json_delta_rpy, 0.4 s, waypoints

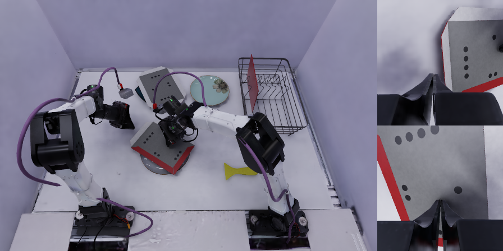R 281 101 46, 9 51 -86, 70 -64 -31, 0. L 351 259 60, 30 -64 -71, -54 -73 43, 0. Camera -129 14 855, 52 1 -85, 3 -100 1

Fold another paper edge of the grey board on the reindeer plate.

{"right": {"position": {"x": -12.5, "y": -15.6, "z": -22.1}, "rotation": {"roll": -4.9, "pitch": 2.3, "yaw": 0.2}}, "left": {"position": {"x": 3.6, "y": -5.5, "z": -22.5}, "rotation": {"roll": -3.5, "pitch": -0.4, "yaw": -1.0}}}
